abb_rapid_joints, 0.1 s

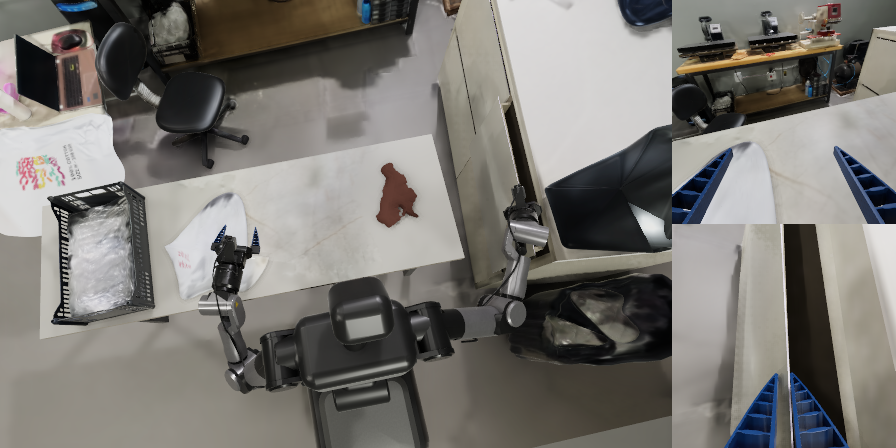R joints 1 -64 -30 -77 131 -58 64, 365 -722 74, 52 -42 -74, -8 -89 44, 11. L joints 4 30 31 -135 -120 -58 -76, 438 317 212, 94 -24 -25, -26 -96 -4, 101. Camera 11 -3 1570, 27 -1 -96, -18 -98 -4
T_ROB_R: MoveAbsJ [1.4,-64.4,-29.9,-76.8,131.0,-58.2,63.9], vmax, fine, tool0;
T_ROB_R: g_MoveTo 11.4;
T_ROB_L: MoveAbsJ [3.6,30.4,31.2,-135.4,-119.9,-57.8,-75.9], vmax, fine, tool0;
T_ROB_L: g_MoveTo 101.0;

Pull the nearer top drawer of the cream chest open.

T_ROB_R: MoveAbsJ [1.2,-64.3,-29.7,-76.9,130.7,-58.4,64.0], vmax, fine, tool0;
T_ROB_R: g_MoveTo 4.6;
